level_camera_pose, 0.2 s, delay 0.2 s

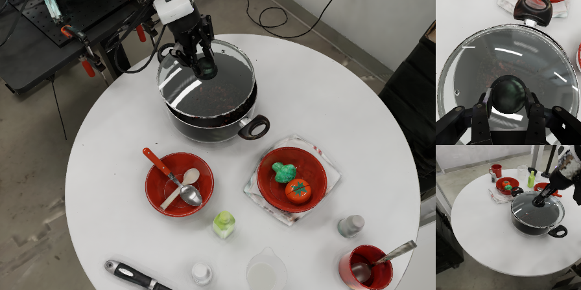R -35 600 529, 32 93 -18, -51 2 -86, 46. Camera 774, -1 89 46, 100 1 0
R491650382532593482449502414046

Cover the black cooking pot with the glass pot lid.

R494649378534592479448500415005
